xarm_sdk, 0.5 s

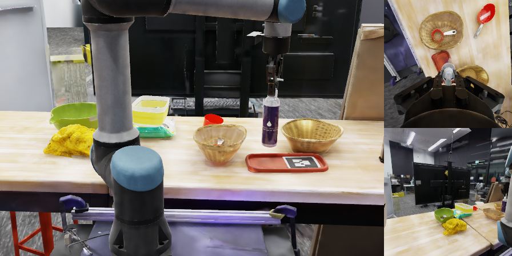R 290 -412 227, 0 1 -100, 87 -49 0, 26. Camera -909 17 563, 93 -14 -35, -15 -99 0
arm.set_servo_cartesian([289.9, -411.7, 226.6, -179.7, -0.4, 60.5])
arm.set_gripper_position(258)

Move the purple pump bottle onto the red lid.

arm.set_servo_cartesian([252.4, -407.6, 216.9, -179.7, -0.1, 61.3])
arm.set_gripper_position(2)
